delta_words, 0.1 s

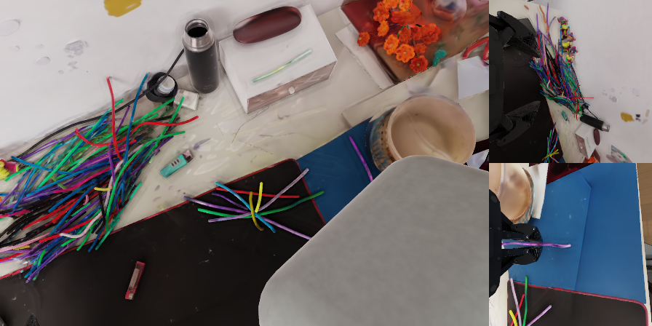R 300 863 127, -9 97 22, -93 -1 -36, 6. L -383 689 -69, -5 60 80, 100 -1 7, 92. Camera 905, 0 97 25, 100 0 0

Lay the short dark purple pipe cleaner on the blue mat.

R right 1 down 16 near 1 tipaway 0 close 4
